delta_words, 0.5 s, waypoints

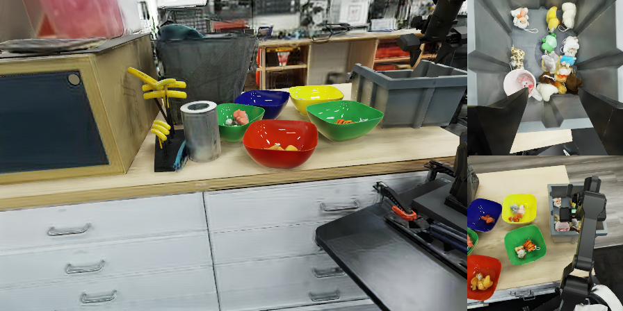R 596 179 869, 10 94 33, 99 -8 -7, 67. Camera 387, -3 48 87, 100 6 0

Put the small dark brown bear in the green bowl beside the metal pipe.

R right 12 down 119 away 14 tipnear 10 ccw 3 tipleft 8 close 10
